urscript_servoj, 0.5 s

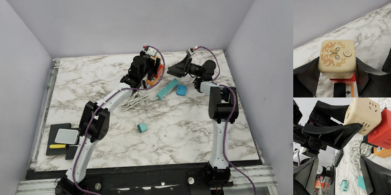R joints -4 142 93 67 -73 83, 532 -169 153, 35 93 9, 40 -6 -92, 79. L joints -33 146 121 14 1 -1, 602 -90 143, 82 -55 -18, -56 -83 1, 58. Camera -3 -21 889, 45 -1 -89, -6 -100 -1
servoj([-0.0628, 2.4836, 1.6147, 1.1692, -1.2767, 1.4430]) # right
rq_move(29) # right
servoj([-0.5744, 2.5425, 2.1199, 0.2478, 0.0097, -0.0176]) # left
rq_move(91) # left

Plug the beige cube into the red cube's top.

servoj([-0.5760, 2.5621, 2.0875, 0.2191, 0.0029, -0.0158]) # left
rq_move(207) # left
